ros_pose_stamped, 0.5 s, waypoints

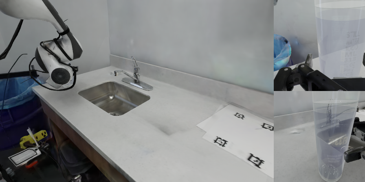R 484 411 119, 46 87 -20, 88 -47 -3, 83. Camera 78 -481 404, 69 57 -44, 64 -77 0
pose: {position: {x: 0.4837, y: 0.4110, z: 0.1190}, orientation: {x: -0.669, y: -0.387, z: -0.538, w: 0.336}}
gripper: {position: 0.0834}

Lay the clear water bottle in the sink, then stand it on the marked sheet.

pose: {position: {x: 0.4924, y: 0.4200, z: 0.1061}, orientation: {x: -0.674, y: -0.389, z: -0.540, w: 0.320}}
gripper: {position: 0.0837}
